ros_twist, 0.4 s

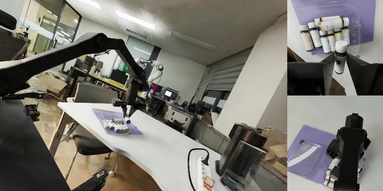R 493 -18 103, 17 -4 -98, 88 -43 17, 21. Camera -10 -404 305, 83 55 -9, 54 -75 39

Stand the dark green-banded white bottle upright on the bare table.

twist: {linear: {x: 0.033, y: -0.043, z: 0.002}, angular: {x: 0.17, y: -0.24, z: -0.20}}
gripper: {position: 0.015}
